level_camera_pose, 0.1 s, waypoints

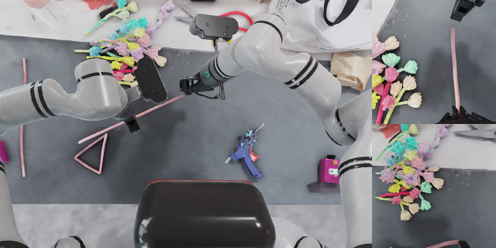R 5 756 186, -37 93 -3, 92 37 9, 0. L -140 773 119, 0 100 -1, 40 -1 -92, 6. Camera 854, 0 99 13, 100 0 0
R501689297463593497592537509000 L465693280500600499540499408006

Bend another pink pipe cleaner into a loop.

R501689298463593497592537509000 L471693281500600500529500404000
